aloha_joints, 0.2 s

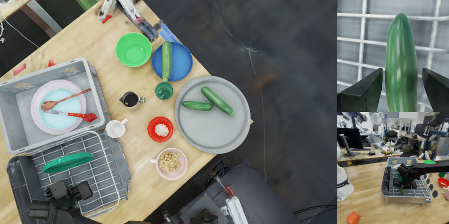R joints 40 141 116 -43 3 56, 433 353 74, 31 20 -93, -24 -93 -28, 39. Camera 331 -94 1054, 9 -8 -99, -65 -76 0
[0.698, 2.459, 2.018, -0.758, 0.051, 0.971, 0.46]

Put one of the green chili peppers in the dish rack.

[0.698, 2.458, 2.014, -0.752, 0.051, 0.971, 0.43]
